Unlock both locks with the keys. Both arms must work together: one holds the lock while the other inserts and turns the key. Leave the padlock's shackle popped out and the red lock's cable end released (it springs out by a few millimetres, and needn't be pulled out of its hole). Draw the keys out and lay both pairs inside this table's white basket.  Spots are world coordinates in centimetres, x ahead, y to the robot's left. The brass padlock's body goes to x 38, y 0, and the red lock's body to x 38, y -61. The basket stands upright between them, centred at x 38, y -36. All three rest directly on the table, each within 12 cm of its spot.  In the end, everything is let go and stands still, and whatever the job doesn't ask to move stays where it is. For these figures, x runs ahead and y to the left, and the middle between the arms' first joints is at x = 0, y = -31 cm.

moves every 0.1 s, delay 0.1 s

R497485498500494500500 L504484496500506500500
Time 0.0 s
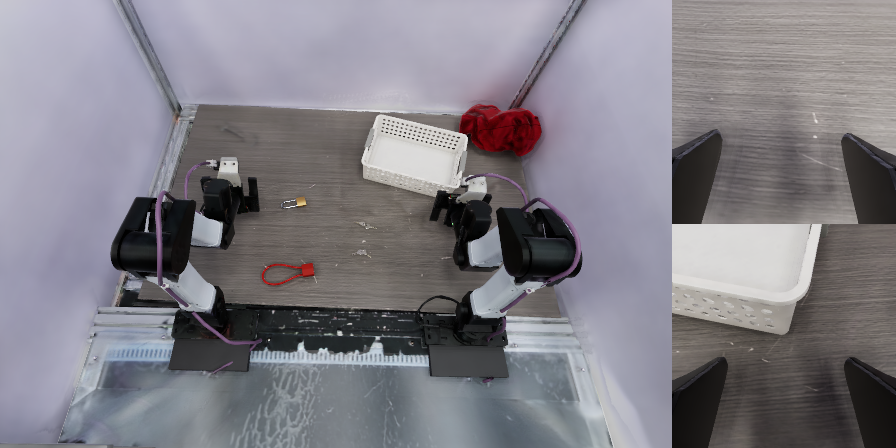C562 R589715385508533594600499492089 L435716392496542591600504502090

R494469497500488500500 L508467493499513500500
R484464491501482500491 L518463484500520500495
R473466487501477500491 L527463478501524500495
R471487487498479500493 L527482479499521500500
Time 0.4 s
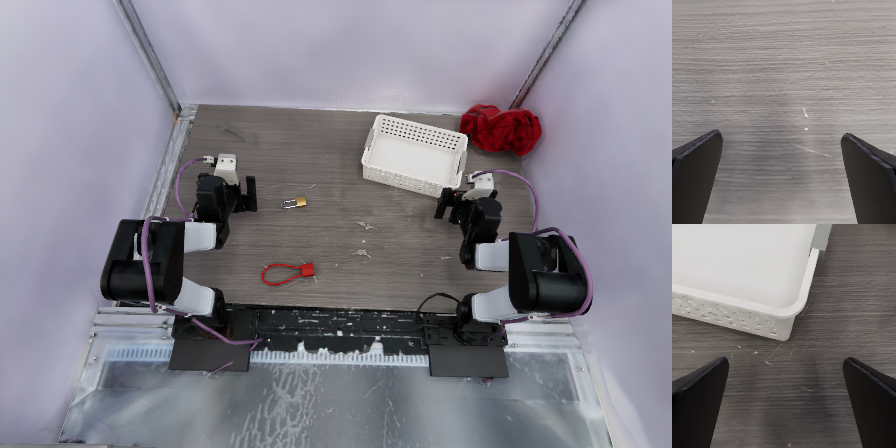C562 R588706383501529596600499499084 L437708389505541591600503493087

R467502483494478500490 L531498472495523501494
R464503481495477500491 L533505467494524501494
R469499483497480500494 L529505469495521501495
R466496481499478500491 L532501468497523501494
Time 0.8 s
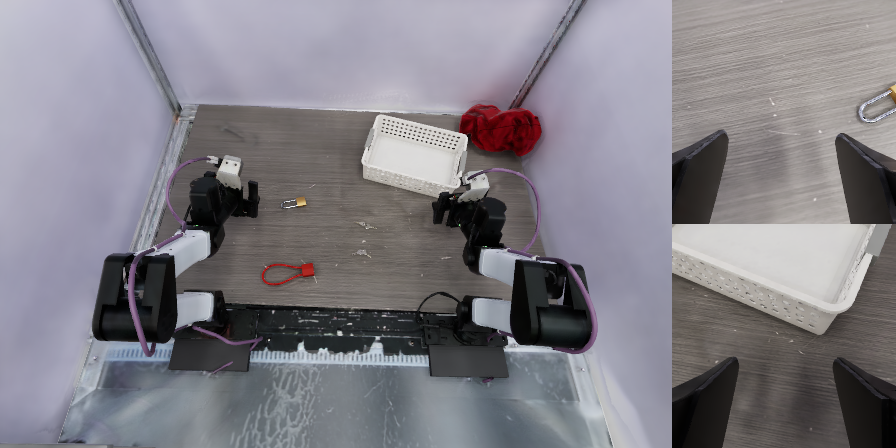C562 R581704379483532593599501517072 L444704382522542588597502474080

R461499479499476500491 L535501466497524501494
R464503480498479500493 L531503469497521501500
R462504480498478500490 L533504466497523501494
R460504480499477500491 L534505465497524501494
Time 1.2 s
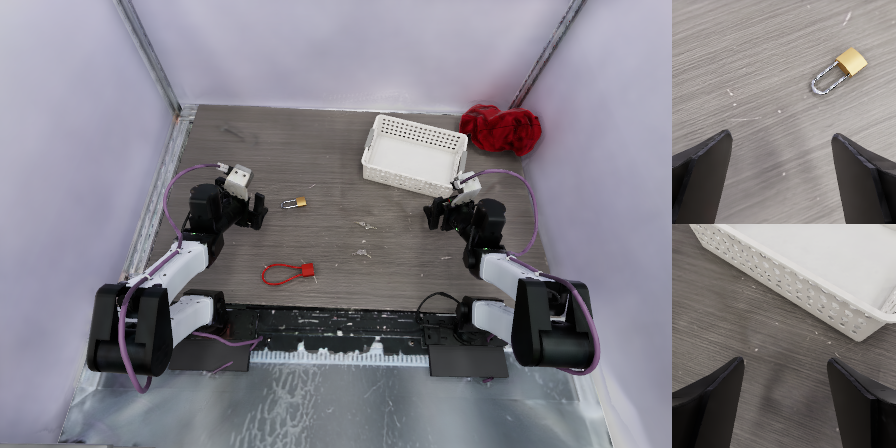C562 R573703376468532589594501533064 L451703375537543583591502458075

R465504483499480500494 L530507469496521501500
R463504484500478500490 L532507466497523500494
R461505485500477500491 L533507464497524501494
R465505487500480500493 L528507468497521501500
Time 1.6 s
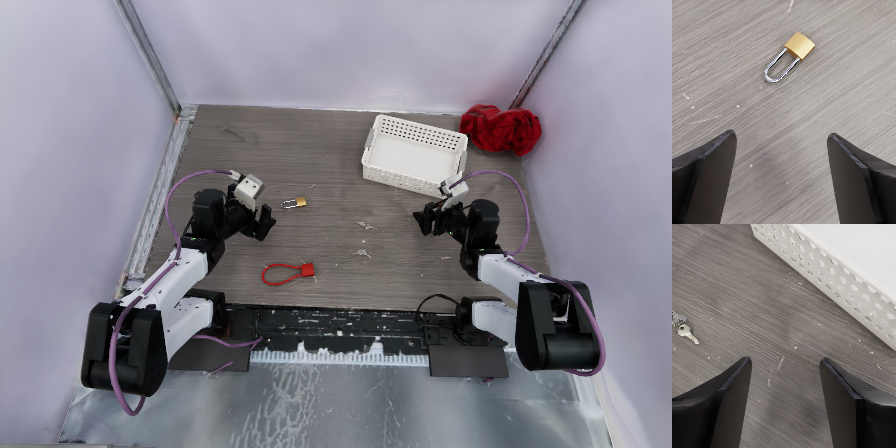C562 R562704372451533581586502551050 L460703366553544572580502440066

R462504490501478500491 L531507466498522501494
R460499495503478501491 L531508465498523501494
R465496499504480501493 L528509468498520500500
R462492503506479502500 L529509466498522500500
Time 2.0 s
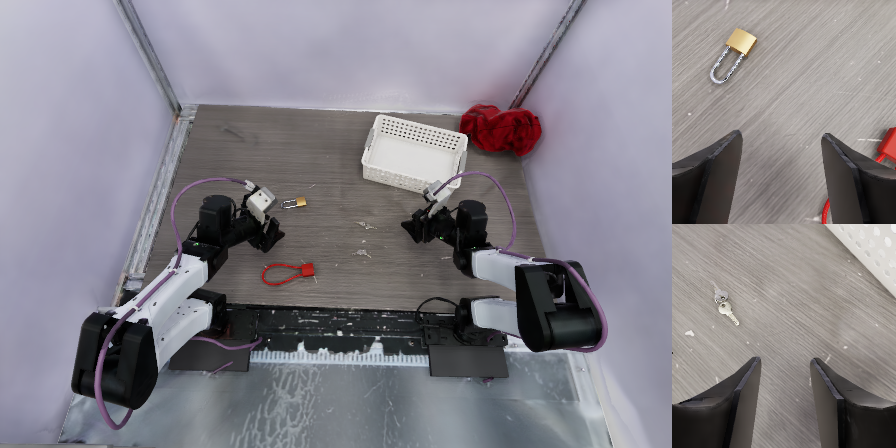C562 R552710367437538568575506566039 L468704357566546560567501425059

R460489507509478503500 L529510465498523500500
R464489507509480503500 L526508469498520500500
R462491505508479503500 L526509468499521500500
R464489505508480503500 L525508470499520501500
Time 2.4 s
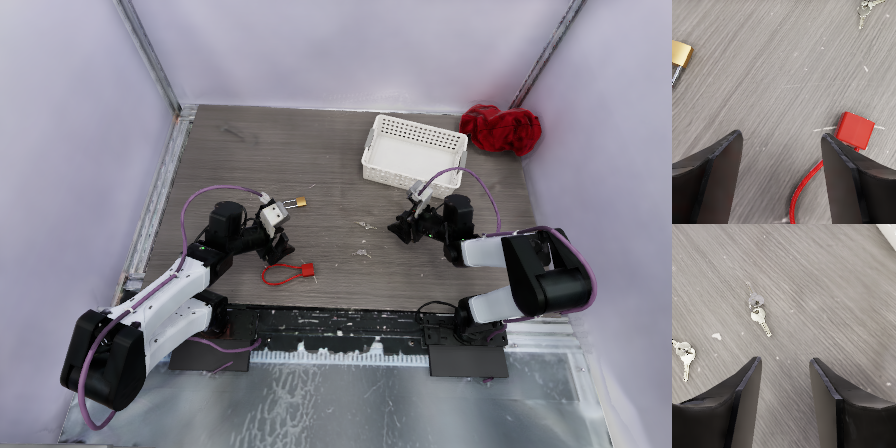C562 R543713367426539555563508578038 L476706348576547545551500414059

R463489507508479503500 L525509470499520501500
R472490505507484503500 L518506478499515500500
R476491503507486503500 L514505482499512500500
R479491502506487503500 L512504484500511499500
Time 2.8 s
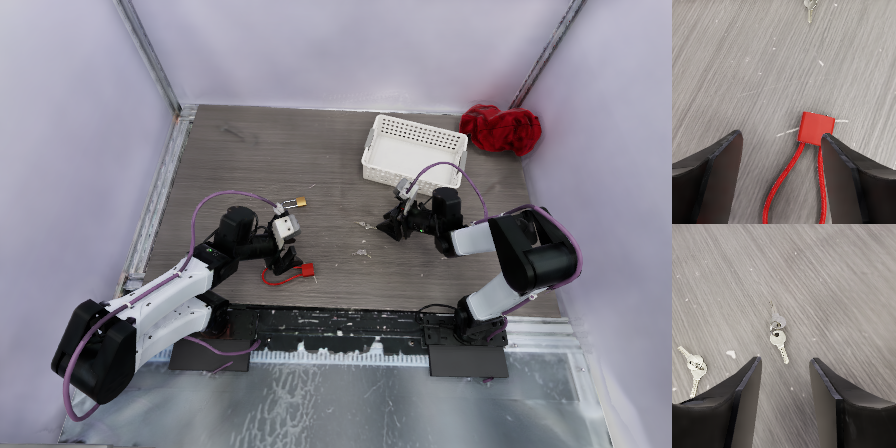C562 R535714369419537545551508586038 L482708341581549532537499407059

R477491503506487503500 L514503484501511499500
R479491503506488503500 L513502485501511499500
R482492502505490503500 L512501488502509498500
R483492501505490503500 L510499490502508498500
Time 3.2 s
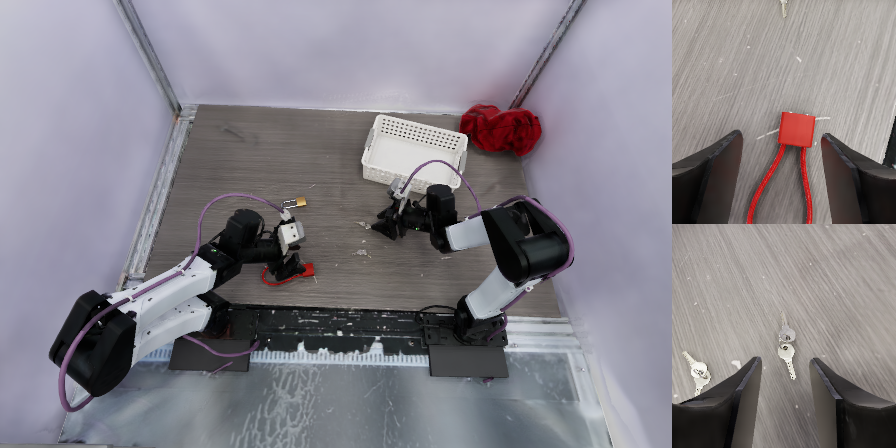C562 R531715369415536538544507590038 L485710337583550524530498404059

R483492502505491503500 L511499491502508498500
R483492502505491503500 L510499491502508498500
R484492502505491503500 L510499492502508498500
R487491502505492503500 L508497494502506497500
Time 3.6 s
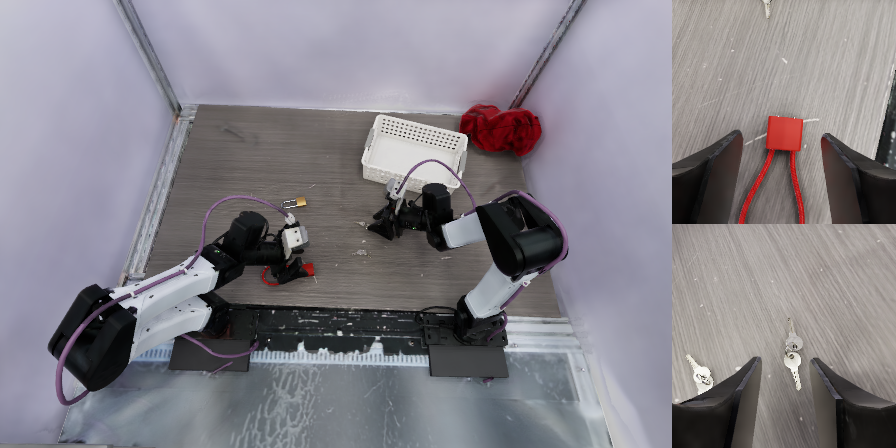C562 R528716369413536534539507592038 L486711334584551520525498403059

R489490503505494503500 L507496496502505497500
R491490502504495502500 L505496497502504497500
R491490502504495502500 L505497497502504498500
R491490502504495502500 L504497497502504498500
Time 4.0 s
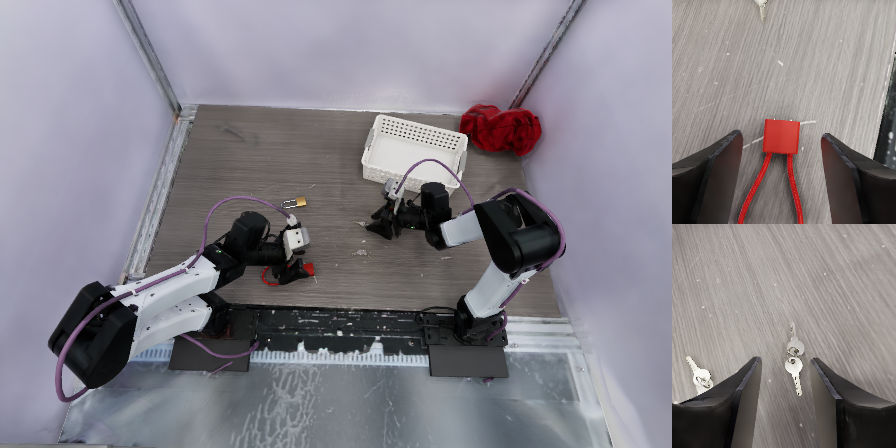C562 R527716369413536533537507592038 L487711334584551519523498403059

R492491501503495502500 L504497497502504498500
R493493500502496502500 L504497497502503498500
R496496499501497501500 L502498498501502498500
R498499499 L501499498
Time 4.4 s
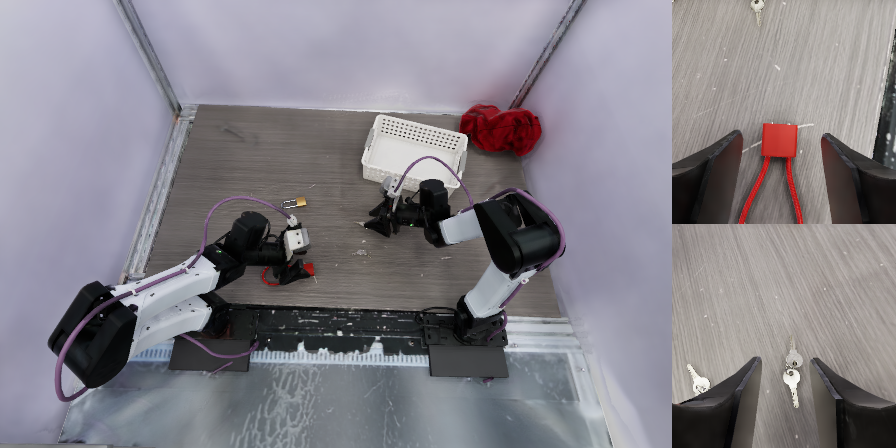C562 R526713370411533531534504594038 L488710333585549518521499402059

hold
hold
R501502499
R501502499
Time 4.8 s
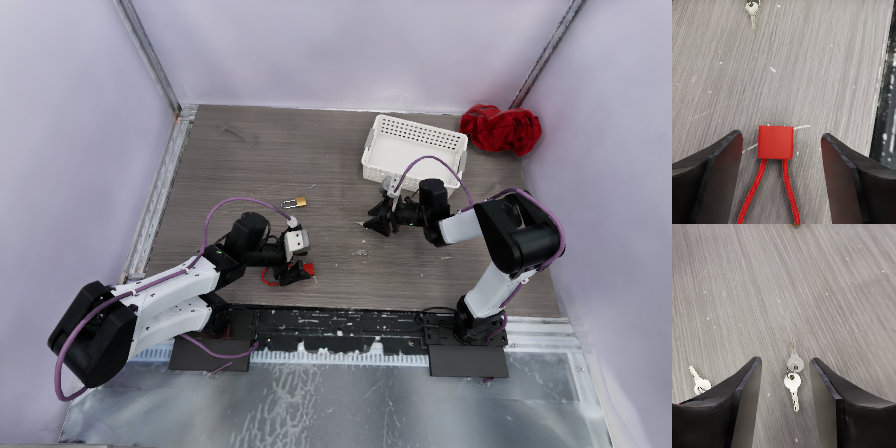C562 R525713370410532530533504594038 L488710333586548517520499402059

R501502499
hold
hold
hold
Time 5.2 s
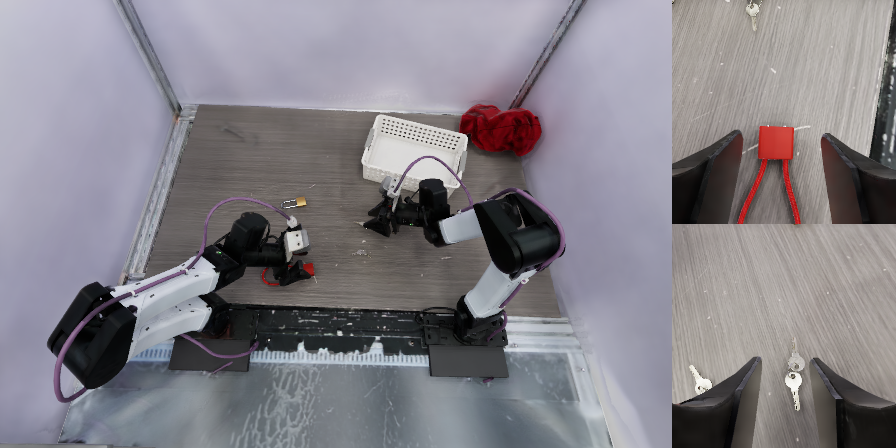C562 R525713369410533530533504594038 L488710333586548517520499402059

R496504503 L503506504500501501500
R491507507500498500500 L506511507
R490512508 L506518507
R492514509502497501500 L505521506500502500500
R496507507503498501500 L503513504
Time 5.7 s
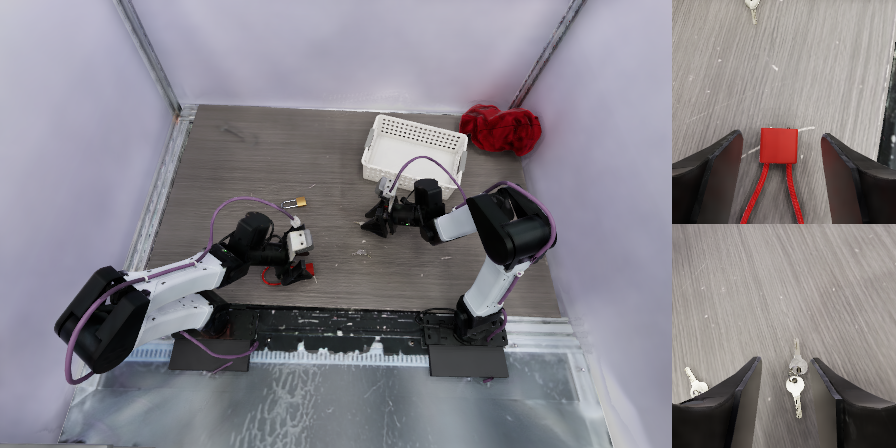C562 R523717370410535527531507595038 L489715334585551515519497402059

R497505506505497502500 L505506506504502497500
R497501506506497503500 L505504506505502497500
R497503506506497503500 L504508504503502498500
R498502505504498502500 L502508503
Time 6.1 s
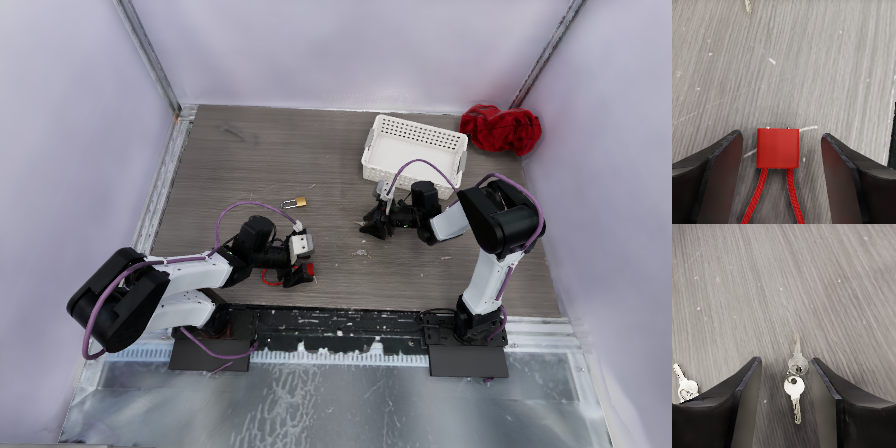C562 R523722370410535524529508595038 L490719334585550514517497402059

R499500506505498502500 L502504504502501498500
R500501506504499502500 L502503504503500498500
R500503505503500501500 L502504504
R501504504 L501505503
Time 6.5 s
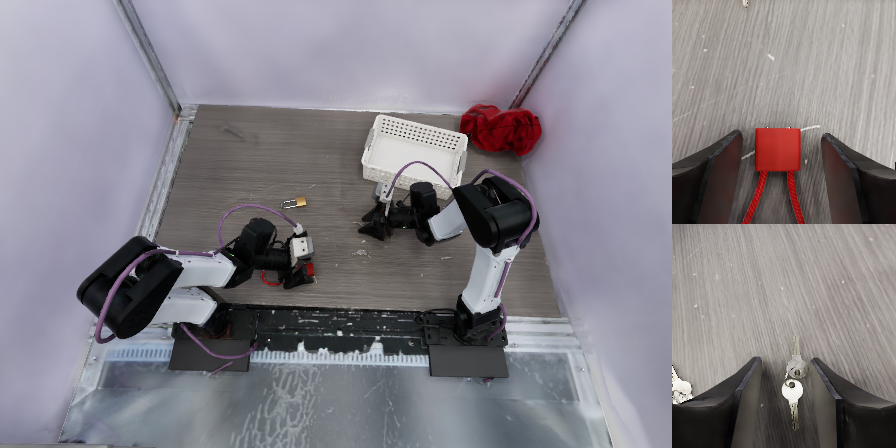C562 R522723370409534523526506596038 L490721334586549513516498401059

R502506503 L501505503
R503508503 L501505503
R503508503 L501503503
R504507502 L501501503
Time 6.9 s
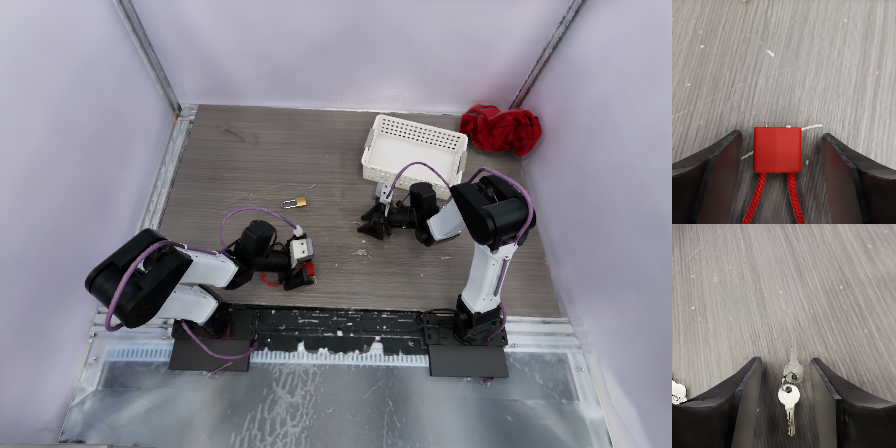C562 R521723371408532523525504597038 L490723334586549514516498401059

R504507501 L501499503
R505508501498502499500 L501500502
R505508501498502499500
R504507501498502499500
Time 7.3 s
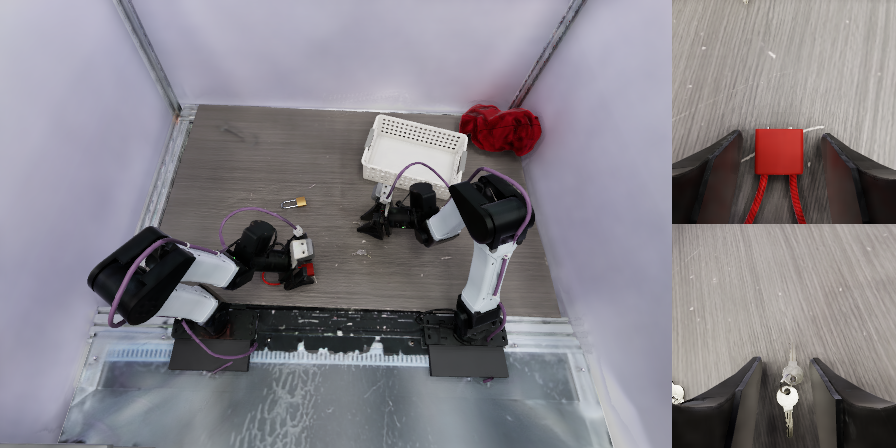C562 R521723371408531523525503597038 L490723334586548514516499401059

R504507499497502498500
R504507499497502498500
R504507499497502498500
R504507499497502498500
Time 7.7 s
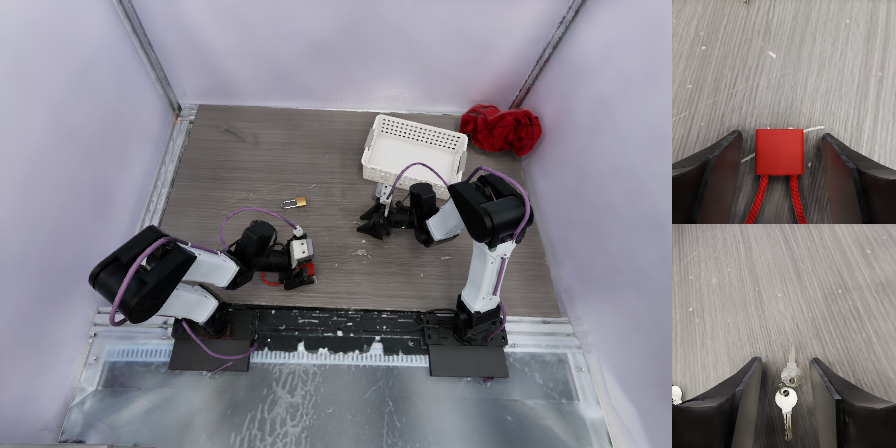C562 R521723371407530523524502597038 L490724334586548514516499401059

R504506499497502498500
R503506498497502498500
R503506498497502498500
R503506498497502498500
R503506498497502498500
R503505498498501499500
R503505499
R503505499
R503505499
R503505499
R503505499
R503505499
R503505499
R503504499
R503504499
R506497498
R508489497
R508493497
R506496497
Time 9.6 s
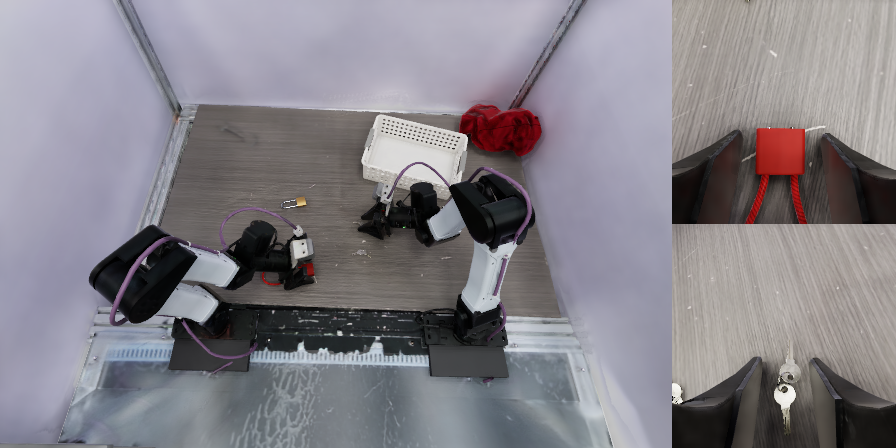C562 R522723372408532524526504596037 L490724334586549514517499401059

R501499496
R499500496
R499502496
R499504496
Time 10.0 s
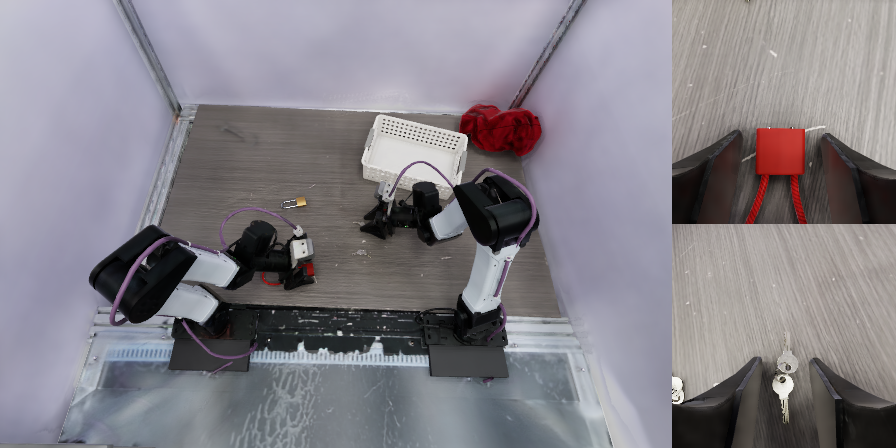C562 R523723372409533524527505596037 L490724334586549514517499401059

R499506496
R499506496
R499506495
R499505495
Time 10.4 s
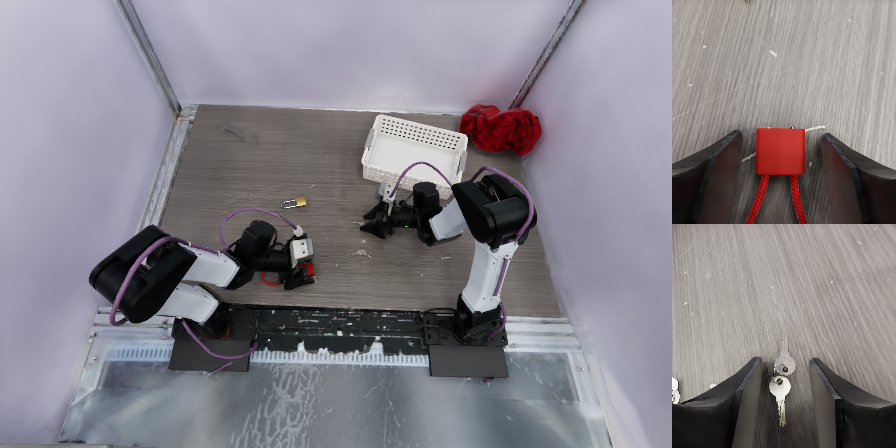C562 R523723372408531524526503596037 L490724334586549514517499401059

R499505494
R500505494
R500505494
R500505494
R500505494
R499505494
R500505494
R500505494
R500505494
R499505494
R498497495
R497489495
R497493495
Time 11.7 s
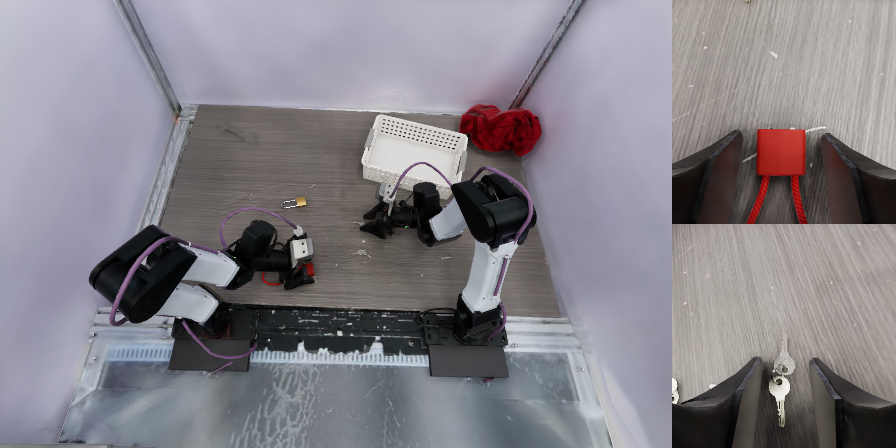C562 R523723372408531524526503596037 L490724334586549514517499401059

R497496495
R495498495
R495500495
R495502495
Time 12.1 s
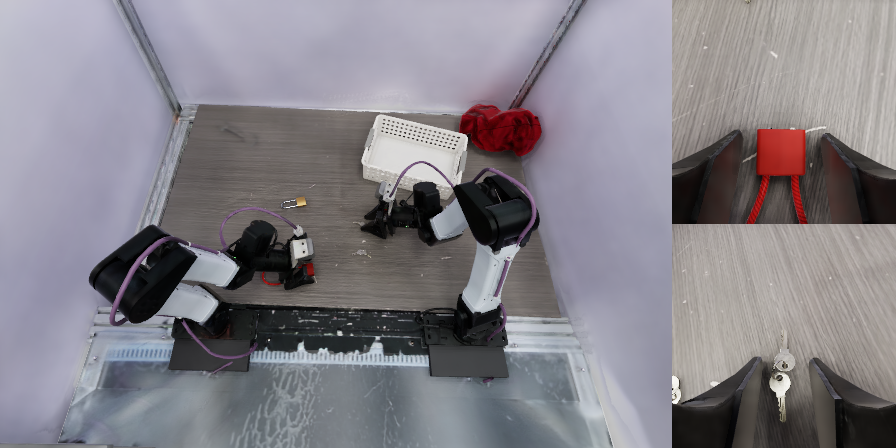C562 R524723372409533525528504596037 L490724334586549514517499401059

R495504495
R495506495
R496505494
R497505494
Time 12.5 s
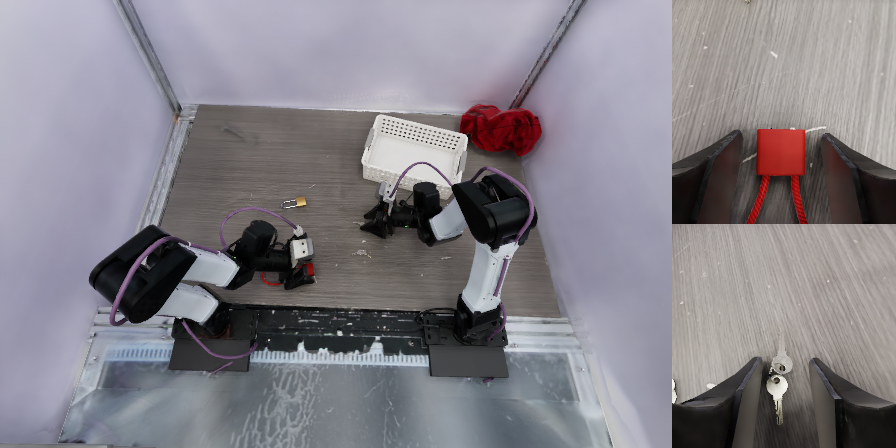C562 R523723373408531525527502596037 L490724334586549514517499401059

R497505493
R497504493
R496504493
R497505493
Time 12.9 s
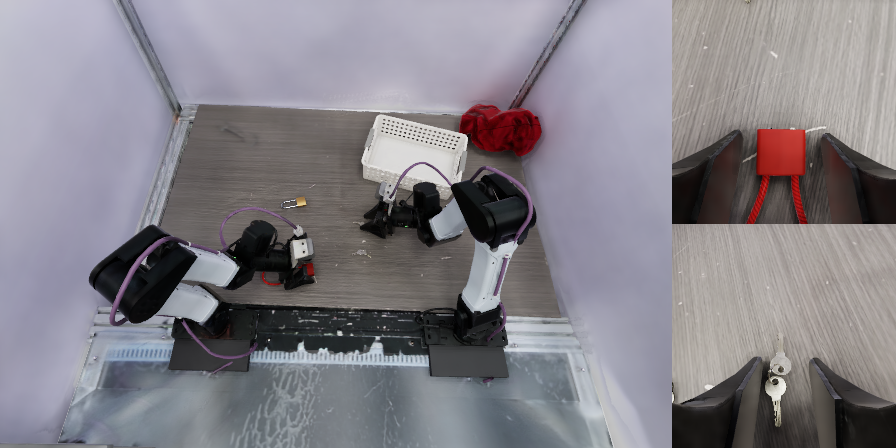C562 R523723373408531526527502596037 L490724334586549514517499401059

R497504493
R497504493
R496504492
R496505493
R497504493
R497504493
R497505493
R495497493
R494489493
R494493493
R495496494
R493498494
R493499495500497501500
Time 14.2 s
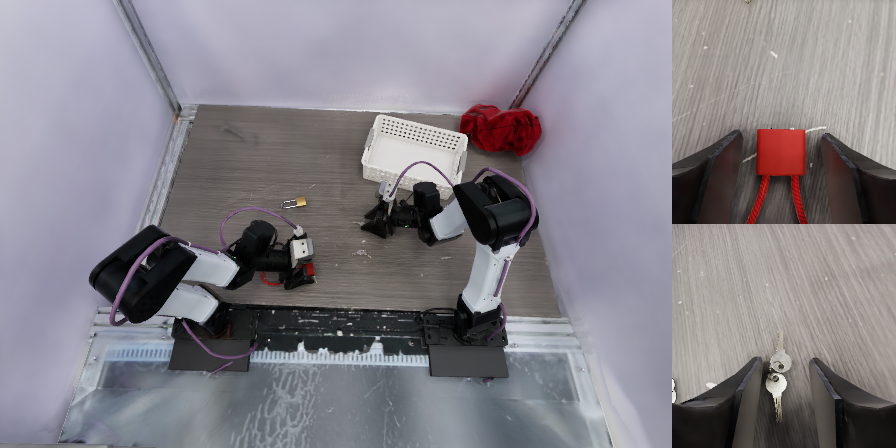C562 R524723373409533526529503596037 L490724334586549514517499401059

R493501495500497501500
R493503494499497501500
R493505494499497501500
R494505494499497501500
R494504494499497501500
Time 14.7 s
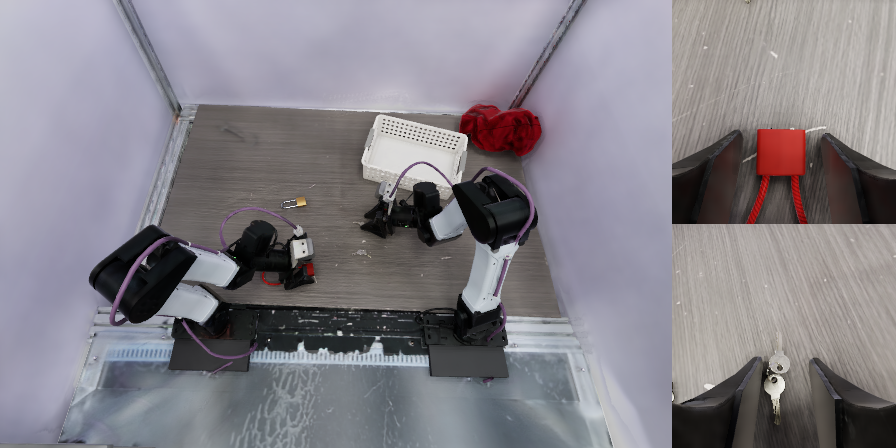C562 R524723373409532526528502596037 L490724334586549514517499401059

R494504493498498500500
R494504493498498500500
R495504492497498500500
R495504492497498500500
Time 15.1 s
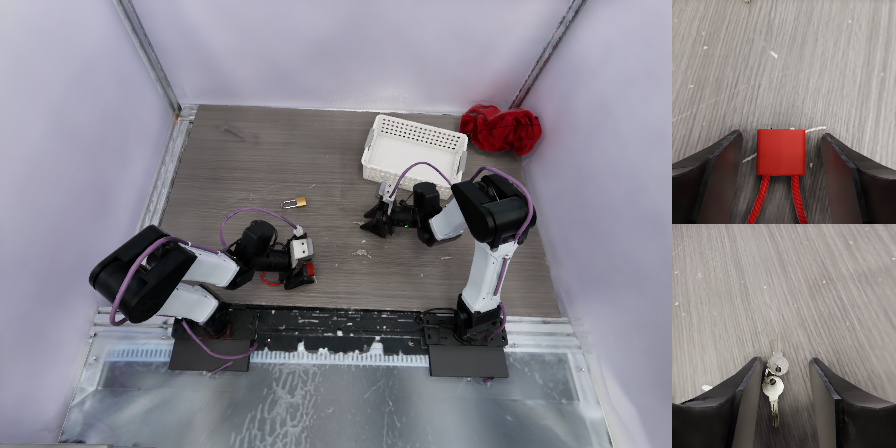C562 R523723373409531527528501596037 L490724334586549514517499401059

R495504492497498500500
R495504492497498500500
R495504492497498500500
R495504492497498500500
R495504492497498500500
R495504492497498500500
R495504492497498500500
R492497489497498500500
R489490487497498500500
R489493487497498500500
R490497487498497500500
R491498487498496502500
R491499486498495502500
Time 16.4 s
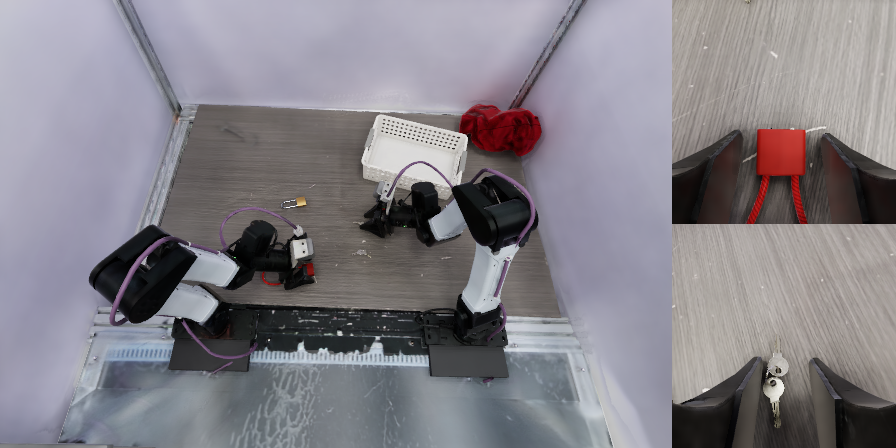C562 R523723374410534529531501595037 L490724334586549514517499401059

R491501485498495503500
R491503486498495503500
R491505486498495503500
R491504486497494502500
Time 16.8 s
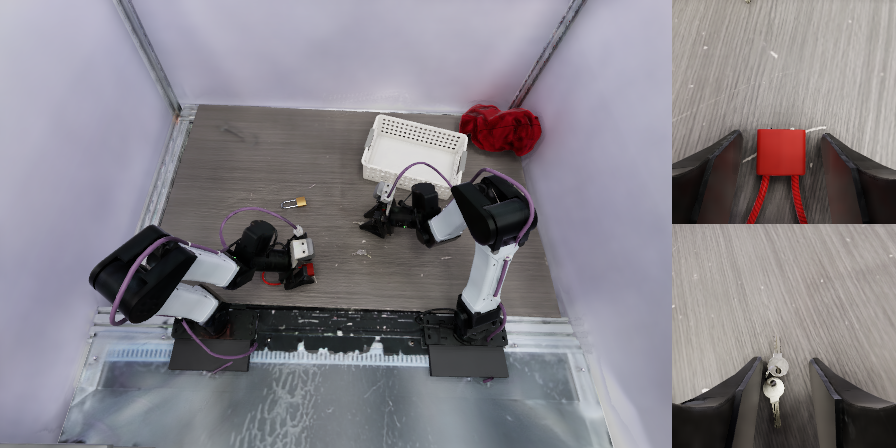C562 R523723374410533529531500595037 L490724334586549514517499401059

R491503486497495502500
R492503485496495501500
R492503485496495501500
R492504485496495501500
R492503485496495501500
R492503485496495501500
R492503485496495501500
R492503485496495501500
R492503485496495501500
R492503485496495501500
R492503485496495501500
R492503485496495501500
R494495487496495501500
R497487489496495501500
R499479490496495501500
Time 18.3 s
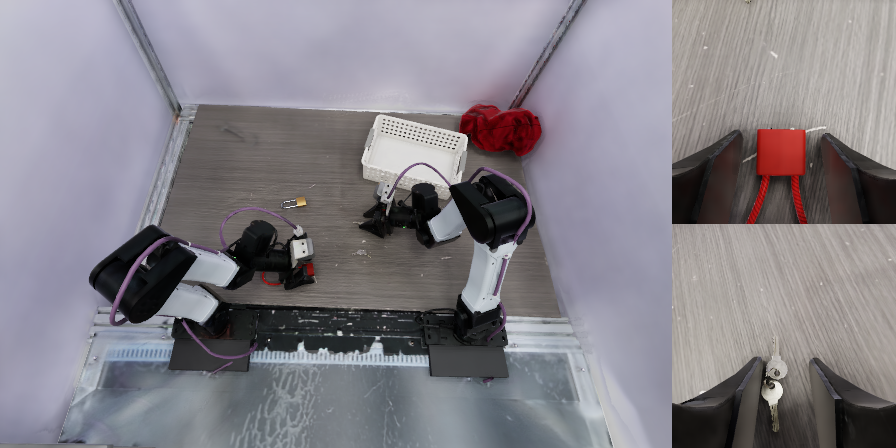C562 R523723374410532529531500595037 L490724334586549514517499401059

R502472493497495501500
R499474495499495503500
R495475499502495504500
R491475502506494506500
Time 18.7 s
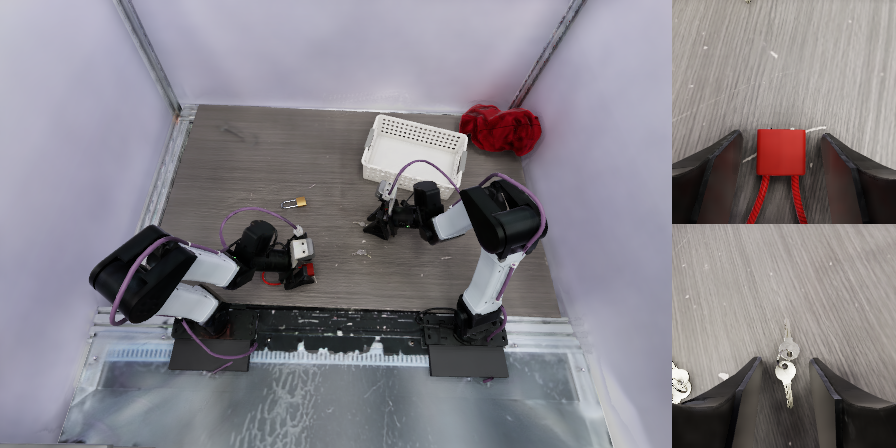C562 R526723371412539527532508594037 L490724334586549514517499401059

R489475502507493506500
R489475502508493506500
R489475502508493506500
R489475503508494506500
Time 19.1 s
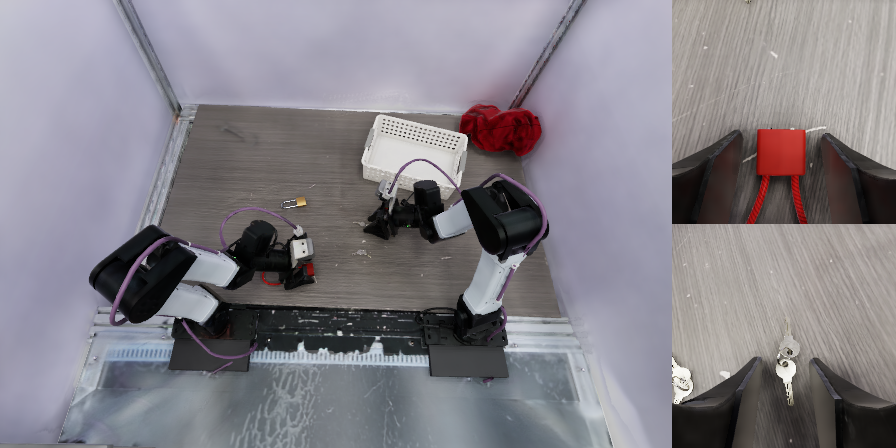C562 R526723370412540526532510594037 L490724334586549514517499401059

R490476504509494507500
R491478506509495506500
R493483506508497505500
R495488506507498503500
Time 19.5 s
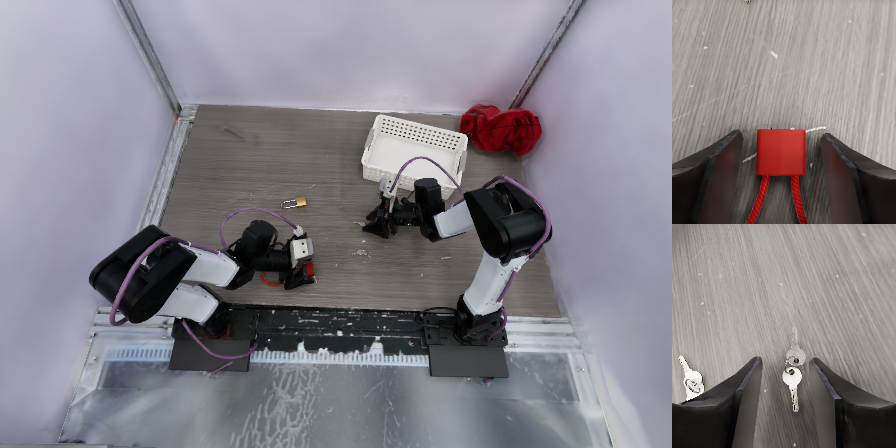C562 R524719370410536523528509596037 L490724334586549514517499401059

R497493505505499502500
R499497503
hold
hold
